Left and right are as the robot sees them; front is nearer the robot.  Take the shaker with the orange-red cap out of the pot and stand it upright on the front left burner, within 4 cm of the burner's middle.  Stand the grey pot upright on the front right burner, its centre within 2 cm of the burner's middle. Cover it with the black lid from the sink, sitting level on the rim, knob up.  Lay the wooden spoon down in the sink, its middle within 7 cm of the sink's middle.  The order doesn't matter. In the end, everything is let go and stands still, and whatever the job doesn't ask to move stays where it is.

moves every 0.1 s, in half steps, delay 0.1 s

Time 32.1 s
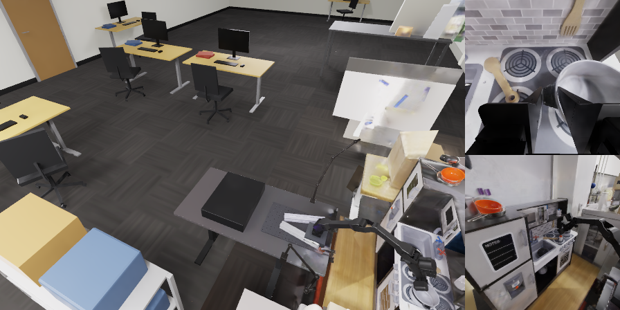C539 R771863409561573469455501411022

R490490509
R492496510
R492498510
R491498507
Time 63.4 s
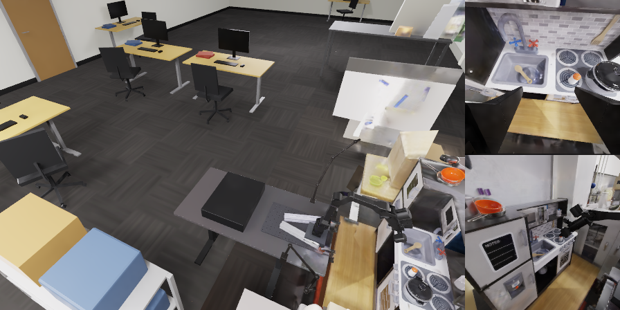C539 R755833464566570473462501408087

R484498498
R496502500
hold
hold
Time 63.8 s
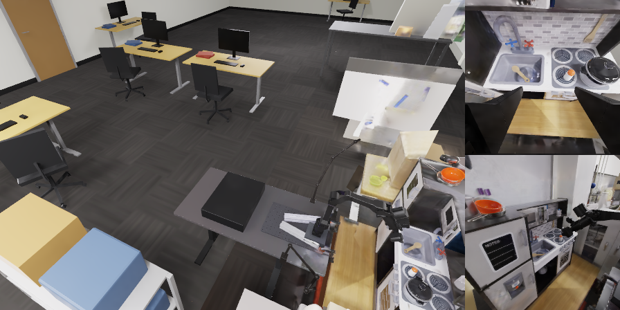C539 R753833464566570471460500409087

hold
hold
hold
hold
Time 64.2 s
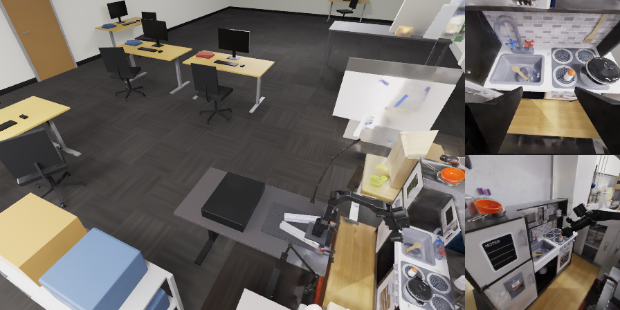C539 R753832464566570471460500409087

hold
hold
hold
hold
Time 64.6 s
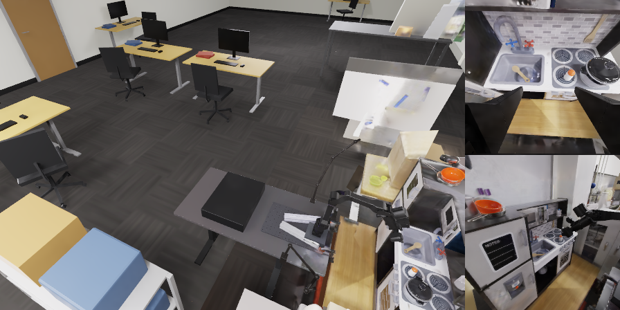C539 R753832464566570471460500409087

hold
hold
hold
hold
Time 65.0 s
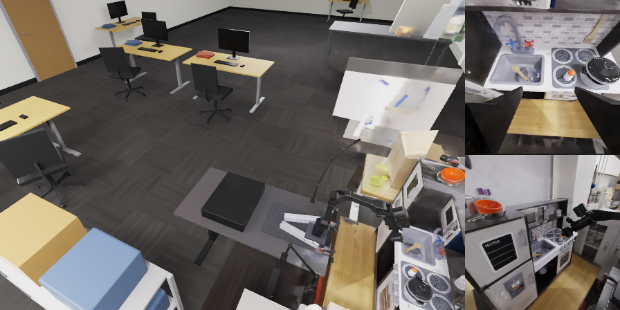C539 R753832464566570471460500409087

done
